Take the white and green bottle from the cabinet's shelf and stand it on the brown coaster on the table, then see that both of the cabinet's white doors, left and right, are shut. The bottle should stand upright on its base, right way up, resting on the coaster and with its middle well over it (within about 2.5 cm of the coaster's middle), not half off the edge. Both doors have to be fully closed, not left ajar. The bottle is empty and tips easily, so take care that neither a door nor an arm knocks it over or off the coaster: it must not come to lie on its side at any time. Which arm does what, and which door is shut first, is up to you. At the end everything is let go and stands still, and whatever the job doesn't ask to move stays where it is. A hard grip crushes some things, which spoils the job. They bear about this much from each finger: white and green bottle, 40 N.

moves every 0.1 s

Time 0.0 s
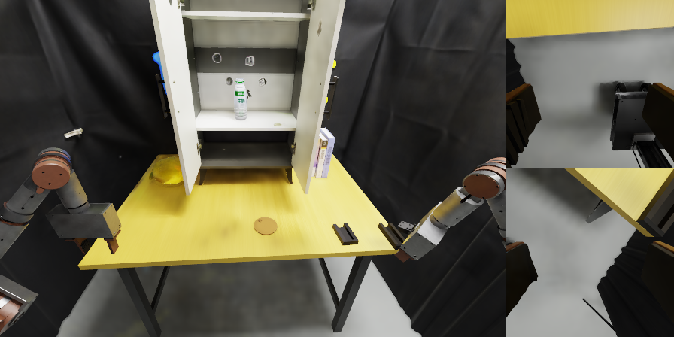C530 R616632362499596527578484561072e659615308 L393631360502600499600498500072e355610318 E500530

R500493500e500493500 L500493500e500493500 B500500499
R501485500e500486500 L498484501e499485500
R501483501e499483498 L498482502e500482498
R501483502e497482494 L497482502e501480495
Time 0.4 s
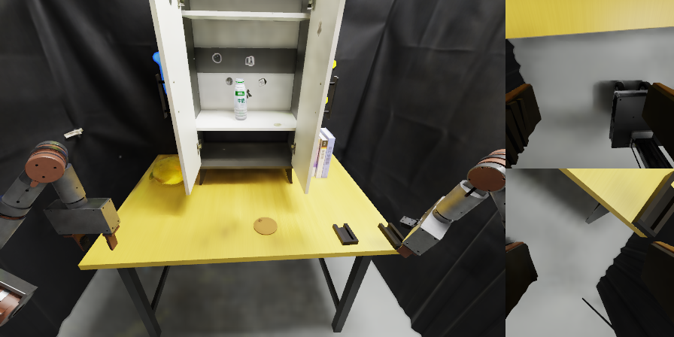C530 R616628362498596527577484562072e660612310 L394627360503600499600497500072e354607320 E500530

R501482502e495481490 L498482502e502479492
R500488500e495486490 L498487501e503484492
R500488500e496487491 L498487501e502484493
R501485500e496483492 L498483502e502481494
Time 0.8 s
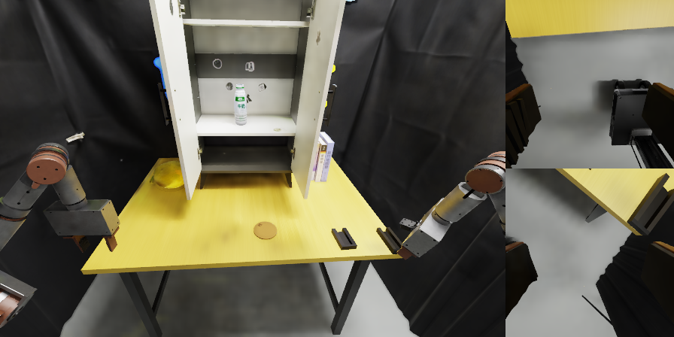C530 R613627360499596526577484561072e657611307 L390626358502600499600498500072e351606318 E500530

R501482500e497480493 L497479501e502478495
R500482501e496481491 L498481502e502478493
R500480501e496479492 L498480501e502477493
R501481501e497480492 L497480501e501478494
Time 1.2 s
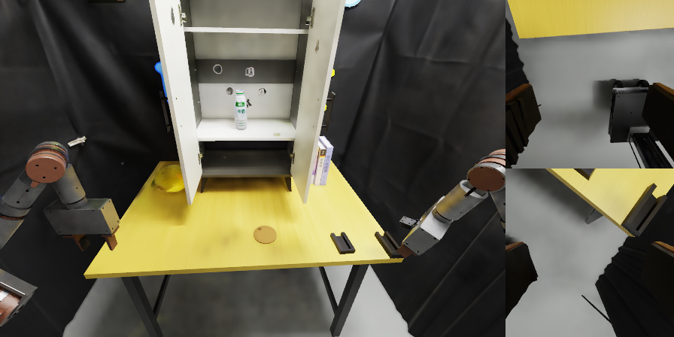C530 R610627357498596527577484562072e654612305 L388627354503600499600497500072e348607314 E500530

R501482502e495481490 L498481502e502478493
R501481500e496479490 L498480501e502477493
R501481500e497480492 L498480501e502478494
R500482501e495480490 L498481502e503478492
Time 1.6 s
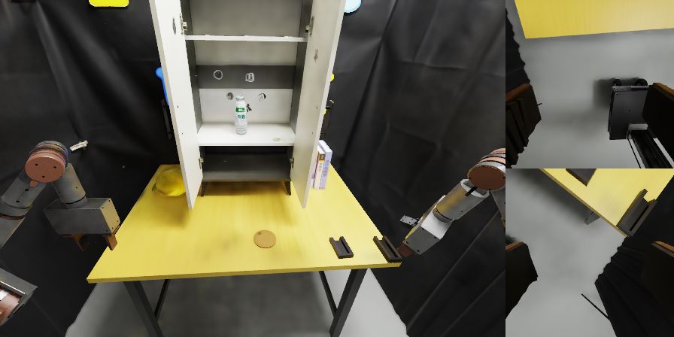C530 R611626361498596527577484561072e655611308 L389626359503600498600497500072e349606319 E500530

R500488500e495486490 L498487502e503484492
R501488500e496487491 L498487501e502484493
R501485501e496483492 L497483501e501481494
R501482501e497480493 L497480501e502478495
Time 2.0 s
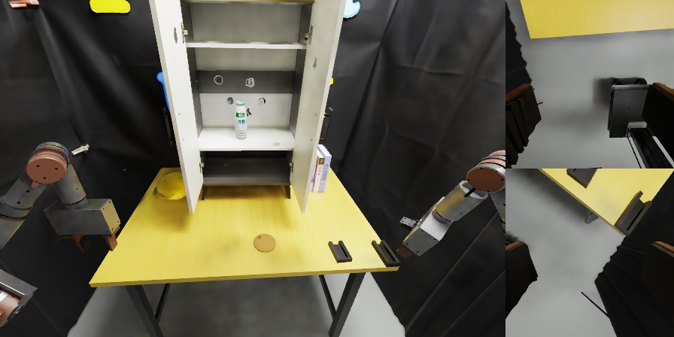C530 R616630357498596527577484561072e660615305 L394630355503600498600497500072e354610315 E500530

R500482501e496481491 L498481502e502479493
R500484500e496482491 L498483501e502480493
R501492501e495490489 L498491502e503488491
R501496500e495494490 L498495501e503492492
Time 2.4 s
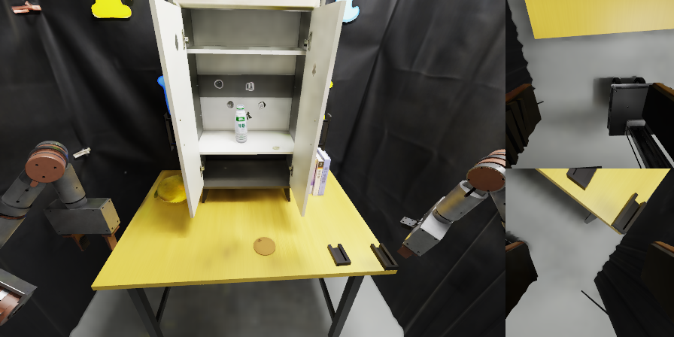C530 R617628355499596526577484562072e660612303 L393627352503600498600497500072e354607312 E500530

Re496497491 L497497501e502495493
Re496497491 L498497502e502494493
Re496497491 L498498502e502494493
Re496497491 L497498501e502495493
Re496497491 L498498501e503495493
Re496497491 Le503495493
Re496497491 Le503496493
L514494508506500500500
L528490515511500500500
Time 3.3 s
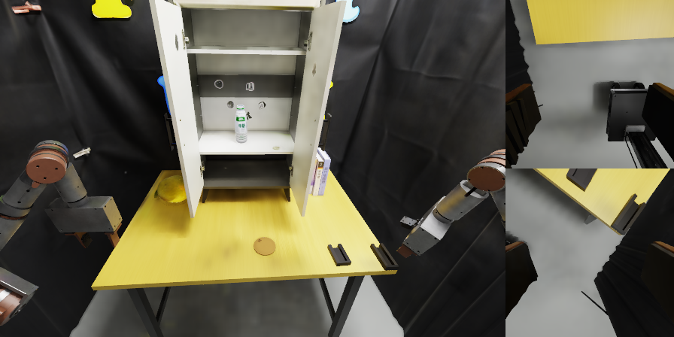C530 R617628356499596527577484561072e660612303 L396626355502600505600498502072e356606314 E500530

L538487521515500500500e506484513
L545484525518500500500e507480516
L546482526519501501500
L549482527519501501500
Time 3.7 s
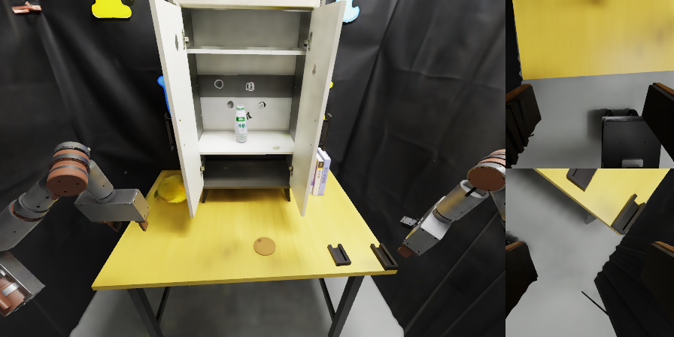C530 R617628356499596527577484561072e660612303 L416619366502595531600498501072e363602320 E500530

L550482527520500501500
L550483525520501501500e529491515
L551483525519501501500e531492514
L550483526519500501500
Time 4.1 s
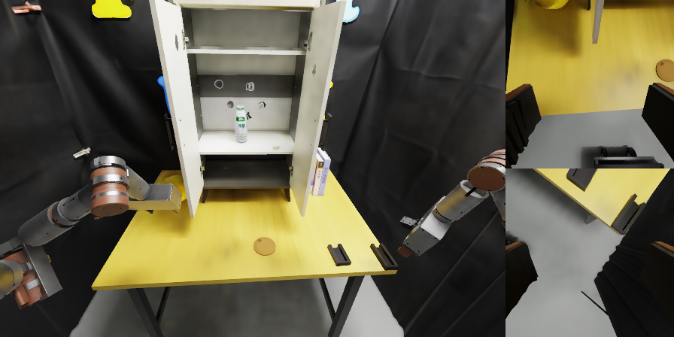C530 R617628356499596527577484561072e660612303 L438612378501581559600499501072e377600326 E500530

L550482527519501500500
L549482527519501501500
L546482532520500501500e541510500
L544483536520500501500e539515496
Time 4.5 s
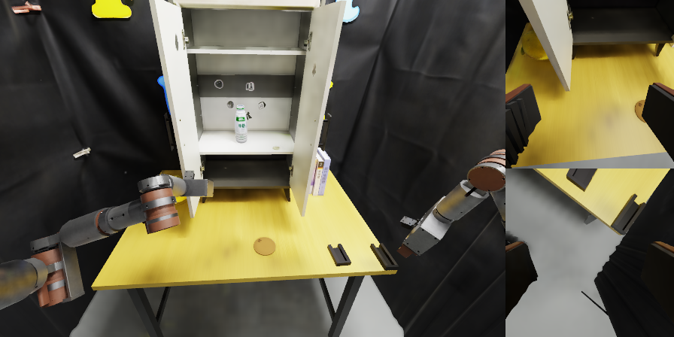C530 R617628356499596527577484561072e660612303 L456604390501562579600500499072e391600329 E500530

L538485541519500500500
L532483545519500500500
L523486548519500501500e520510494
L514487551518499501500e518515492
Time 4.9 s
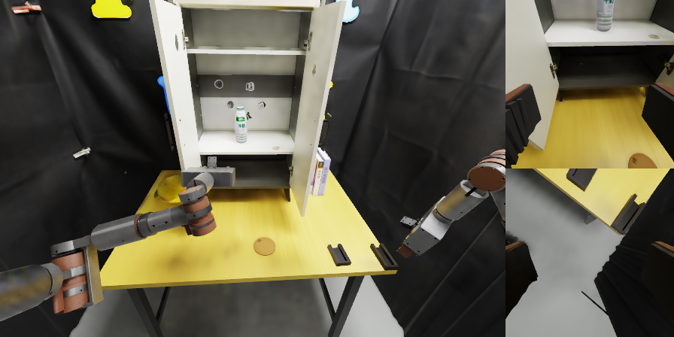C530 R617628356499596527577484561072e660612303 L471597410502535594600500498072e401603328 E500530

L509492545515499500500
L506493539513500501500
L503494532511500501500e511508494
L500495526509500500500e513512492
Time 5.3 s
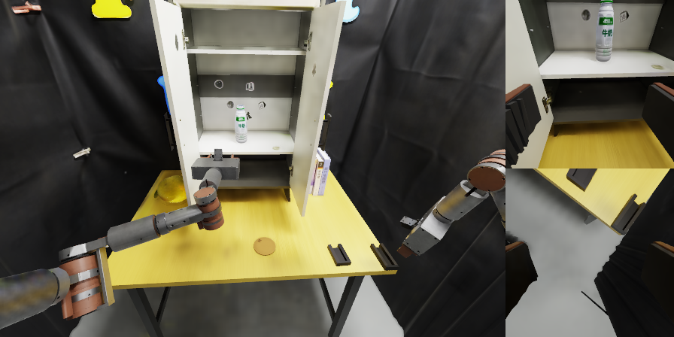C530 R617628356499596527577484561072e660612303 L475593429501513599600500499072e406605326 E500530

L499498513504499499500
L500500502
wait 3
B505499500
B510498500
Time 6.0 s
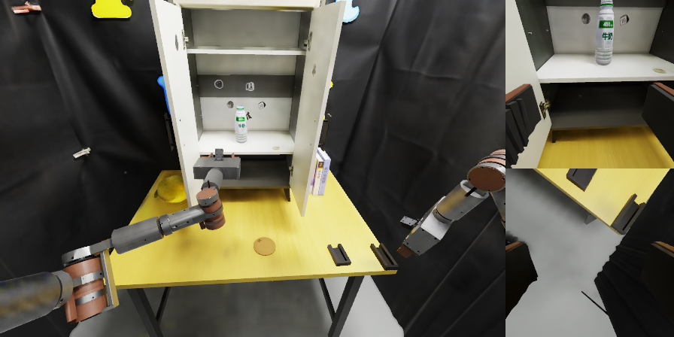C530 R617628356499596527577484561072e660612304 L474594431500511599600500500072e407607325 E500530

B514497500
B518496500
B519496500
B519495500
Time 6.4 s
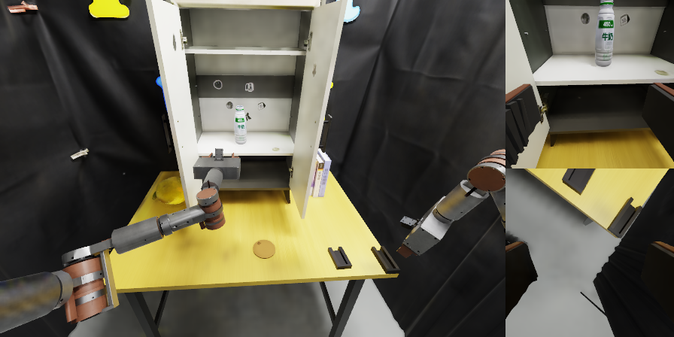C530 R614627359499596527577484561072e657612306 L471593435501511599600500499072e404606329 E500530

B519495500
B519495500
B519495500
B519495500
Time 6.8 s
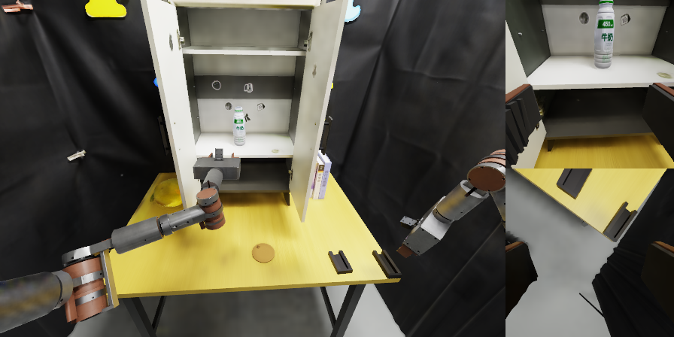C530 R613628360499596527577484561072e657612308 L471594436500511599600500500072e404607329 E500530

B519495500
B519495500
B519495500
B519495500
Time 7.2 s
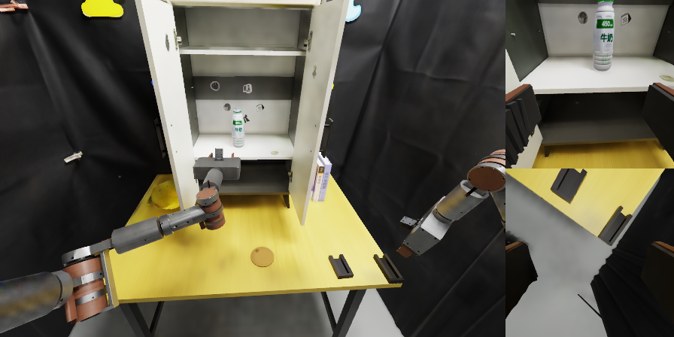C530 R618625362499596527578484561072e662610310 L476591439501511599600500499072e409604333 E500530

B519495500
B520496500
B520496500
B520496500
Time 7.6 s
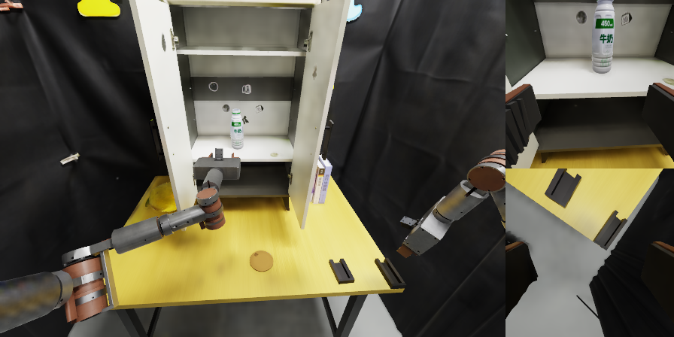C530 R612629359499596527578484561072e656614306 L471595436501511599600500499072e403608330 E500530

B519495500
B519495500
B519495500
B519495500
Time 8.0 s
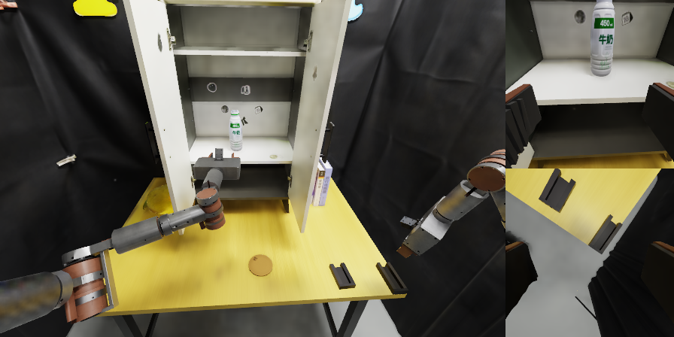C531 R612630361499596527578484561072e655615309 L469596437501511599600500499072e402609331 E500530

B519495500
B519495500
B519495500
B519495500
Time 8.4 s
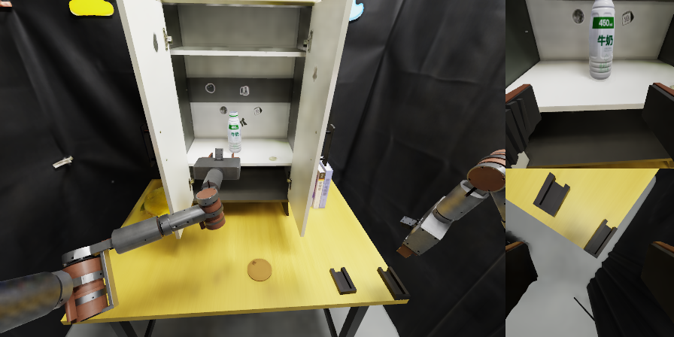C530 R613631358499596527578484560072e656616305 L471597435502511599600500498072e403611330 E500530

B519495500
B520495500
B520495500
B520495500
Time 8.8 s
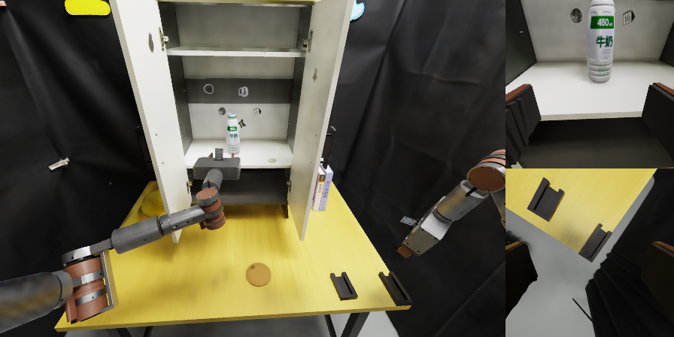C530 R615629360499596527577484561072e658613308 L472595436500511599600500500072e405608330 E500530

B519495500
B519496500
B519496500
B519496500
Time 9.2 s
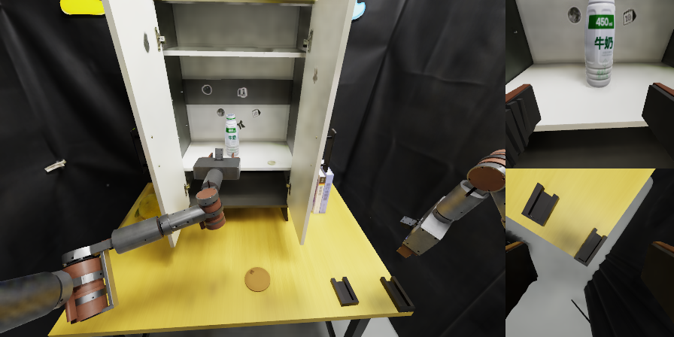C530 R613628358499596527578484560072e656612305 L472594435502511599600500498072e404607330 E500530

B519495500
B519495500
B519495500
B519495500
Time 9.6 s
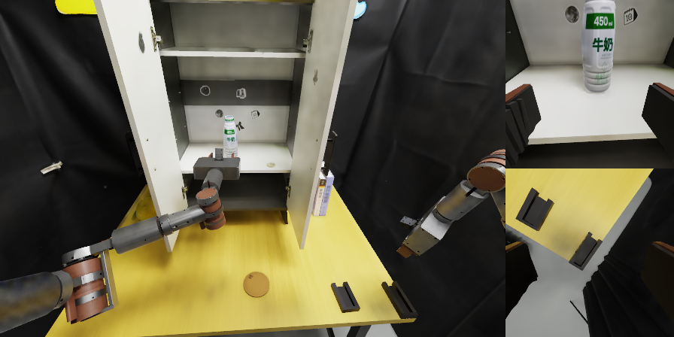C531 R612632360499596527577484561072e655617307 L469598435501511599600500499072e402611329 E500530

B519495500
B519495500
B520495500
B520495500
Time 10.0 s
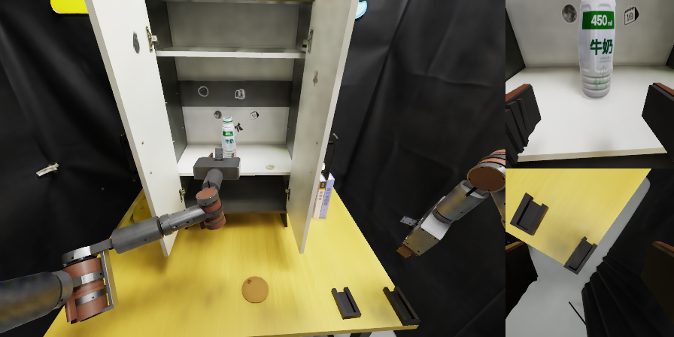C530 R614630361499596527577484561072e657615309 L471596437501511599600500499072e404609331 E500530

B520495500
B519495500
B519495500
B519495500
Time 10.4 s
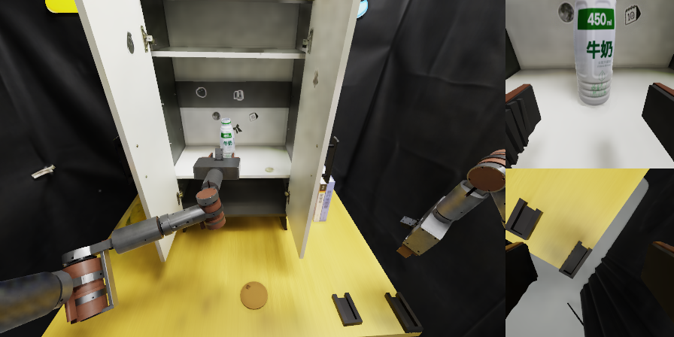C530 R614632362498596527577484562072e658616309 L471597437500511599600500500072e405611330 E500530

B514496500
B510498500
B505499500
hold
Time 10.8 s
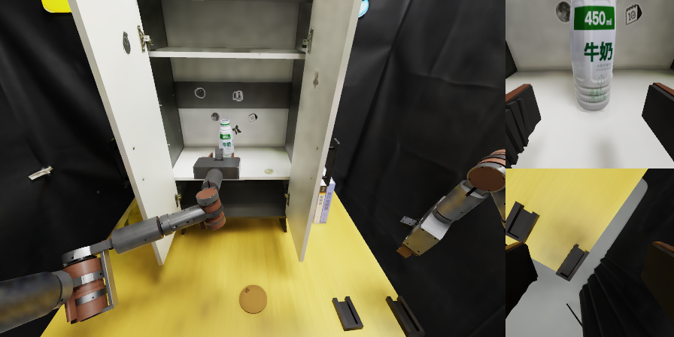C531 R613628359499596527577484561072e656613306 L470594434500511599600500500072e404607328 E500530

hold
hold
L501503512
L502506523
L500505529500501501500
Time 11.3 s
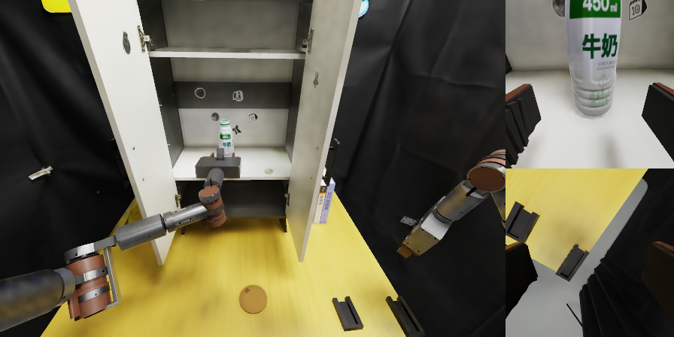C531 R613628359499596527577484561072e656613306 L471597441501512599600500499072e406605329 E500530

L500503532e514489502
L500501530e517488502
L500501526
L500498521
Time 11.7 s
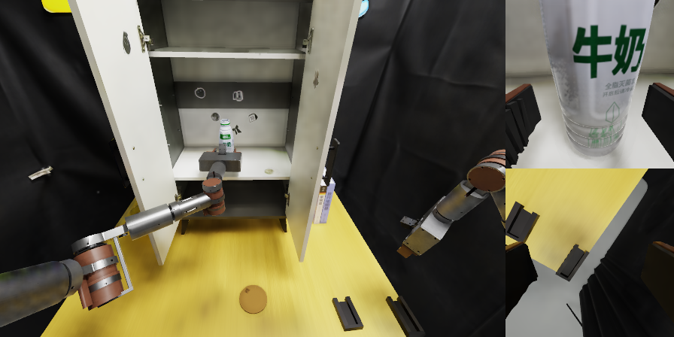C530 R613628359499596527577484561072e656613306 L471598453501512599600501499072e411600331 E500530

L499498518
L500498513
L500498509
L500499504500499500495
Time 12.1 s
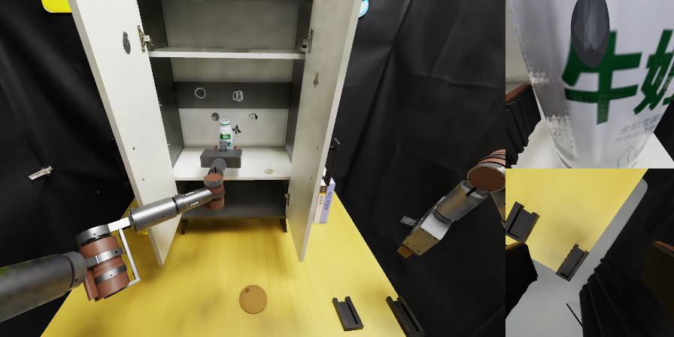C530 R613628359499596527577484561072e656613306 L471598458501511599600501499071e414595332 E500530

L500499501500499500495
L500499500500500500494
L500499500500500500494
L500499500500500500494
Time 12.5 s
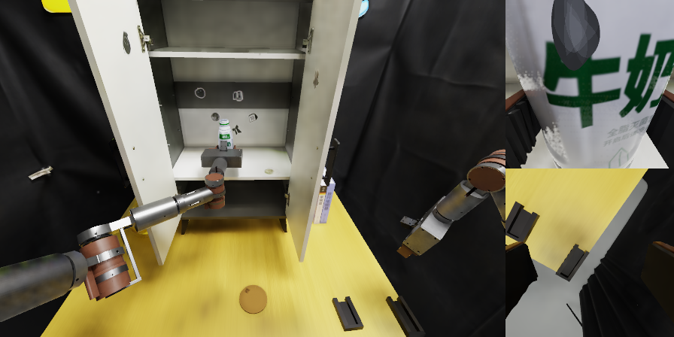C530 R613628359499596527577484561072e656613306 L471597458501511599600501499063e415595332 E500530

L500499500500500500494
L500500500500500500494
L500500500500500500495
L500499500500500500495
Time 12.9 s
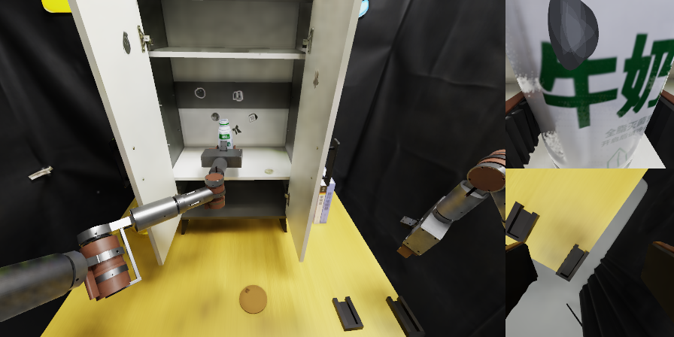C530 R613628359499596527577484561072e656613306 L471597458501511599600501499061e415595332 E500530

L500499500500500500507
hold
hold
hold
L499496500
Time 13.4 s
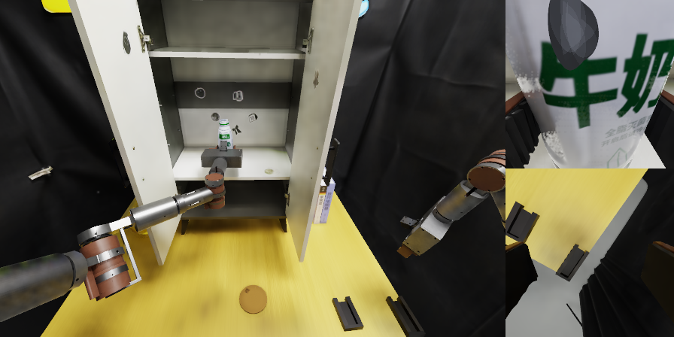C530 R613628359499596527577484561072e656613306 L471597458501511599600501499061e415595332 E500530

L500492500
L500488497
L500486494
L500492497
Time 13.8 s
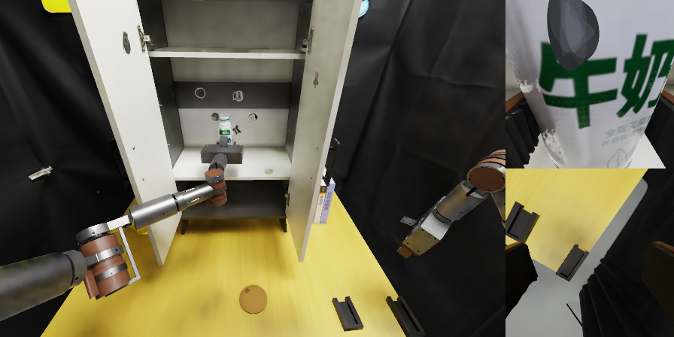C530 R613628359499596527577484561072e656613306 L472592457501511599600501499061e414595332 E500530

hold
hold
hold
L502500484500502500500
L503500468500503500500
